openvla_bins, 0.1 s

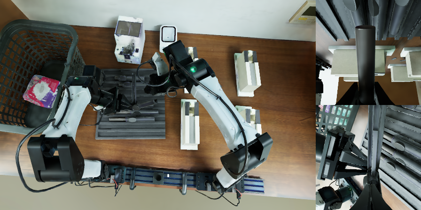R -38 -55 695, -70 21 68, 67 -11 73, 0. L -116 9 776, 70 26 67, 5 -95 31, 15. Camera 897, 1 -30 -95

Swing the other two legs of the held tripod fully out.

129 130 127 128 128 128 0 128 128 128 128 128 128 0
